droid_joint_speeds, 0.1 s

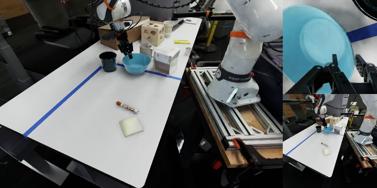R joints -21 47 -23 -92 18 112 88, 446 -364 56, -30 27 -92, 60 -69 -40, 37. Camera 404 509 535, -3 -73 -68, -100 4 1

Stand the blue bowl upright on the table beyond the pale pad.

[-0.01, 0.01, 0.00, 0.02, 0.00, -0.03, 0.02, 0.62]
